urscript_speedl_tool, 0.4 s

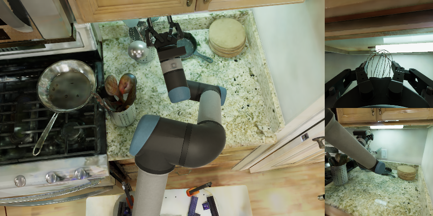R -11 815 676, -26 -36 90, 96 0 28, 57. Camera 1227, 0 93 38, 100 0 0

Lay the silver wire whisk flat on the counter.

speedl(in_tool([0.022, 0.168, -0.027, 0.00, 0.00, 0.00]), a=5)
rq_move(203)
